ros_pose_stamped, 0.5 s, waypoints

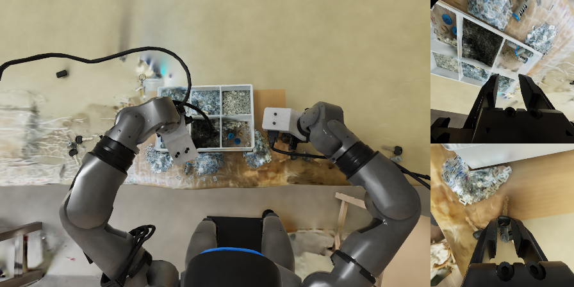R 319 -121 14, 2 27 -96, 99 -16 -2, 20. L 325 139 89, 16 8 -98, -42 91 0, 34. Camera 150 6 701, 21 6 -97, 1 -100 -6
right_pose: {position: {x: 0.3186, y: -0.1211, z: 0.0137}, orientation: {x: -0.756, y: -0.640, z: -0.097, w: 0.095}}
right_gripper: {position: 0.0203}
left_pose: {position: {x: 0.3252, y: 0.1390, z: 0.0892}, orientation: {x: -0.214, y: 0.973, z: 0.020, w: 0.084}}
left_gripper: {position: 0.0338}

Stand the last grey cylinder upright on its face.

right_pose: {position: {x: 0.3194, y: -0.1215, z: 0.0179}, orientation: {x: -0.756, y: -0.640, z: -0.097, w: 0.095}}
right_gripper: {position: 0.0363}
left_pose: {position: {x: 0.2851, y: 0.1310, z: 0.0954}, orientation: {x: -0.099, y: 0.983, z: 0.017, w: 0.154}}
left_gripper: {position: 0.0336}
